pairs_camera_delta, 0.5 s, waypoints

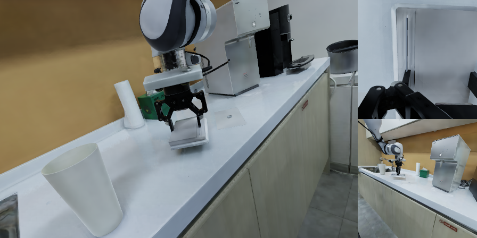R 22 29 545, 23 92 30, -97 19 17, 73. Camera 254, -27 -91 -32

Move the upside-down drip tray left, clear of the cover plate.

position x=-42 y=+27 z=-16 rotation rx=+1.2 ry=+1.5 rz=-1.3 grip=-40
